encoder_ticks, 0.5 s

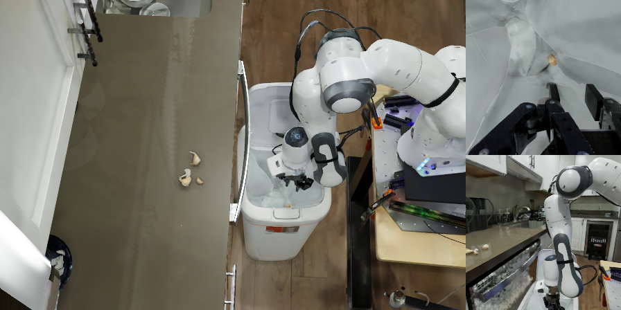R joints 5 59 0 -135 -4 191 -56, 364 39 -389, -7 0 -100, -91 42 6, 35. Camera 525 849 1403, 3 -45 -89, -100 -8 1
2101,2715,2050,507,1998,4220,1412,35

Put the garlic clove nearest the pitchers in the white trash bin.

2104,2710,2049,504,2000,4213,1414,63
